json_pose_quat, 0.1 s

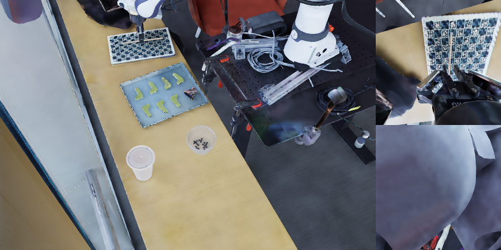R 540 -478 27, 0 0 -100, 19 98 0, 30. Camera 849 869 1241, -22 -54 -82, -93 38 0
{"arm": {"position": [0.540, -0.478, 0.027], "rotation": [0.000, 0.096, 0.995, 0.001], "gripper": 0.030}}

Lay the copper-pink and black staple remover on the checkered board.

{"arm": {"position": [0.534, -0.462, 0.085], "rotation": [-0.003, 0.106, 0.994, 0.001], "gripper": 0.033}}
